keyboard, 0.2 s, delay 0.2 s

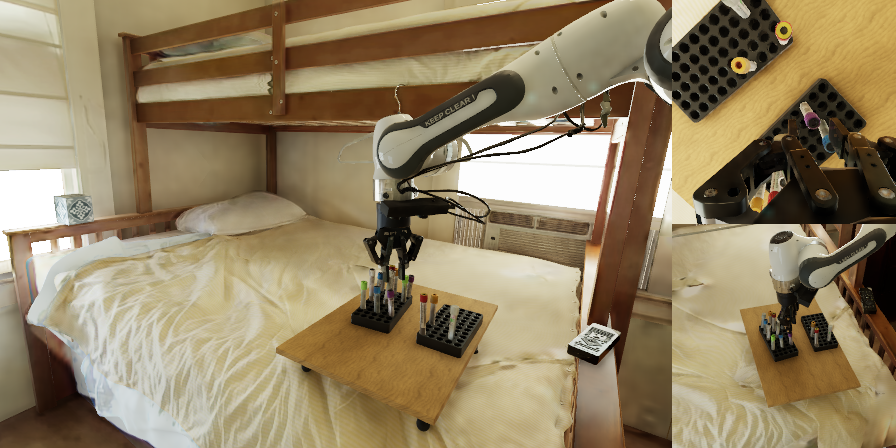R 139 288 772, 6 99 -8, -96 3 -29, 34. Camera 617, 1 22 98, 100 -3 0

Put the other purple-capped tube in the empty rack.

> d1 f5 s2 x1
